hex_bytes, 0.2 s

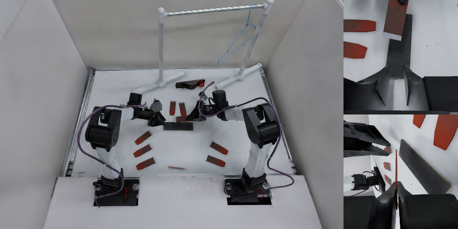R 88 903 500, -91 39 14, 40 90 14, 2. L -41 922 492, 94 34 2, 6 -12 -99, 20. Camera 978, 0 87 50, 100 0 0

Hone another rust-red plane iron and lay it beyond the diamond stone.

7FB8318187987E687BFFF7CC7F381180E7A688BC47
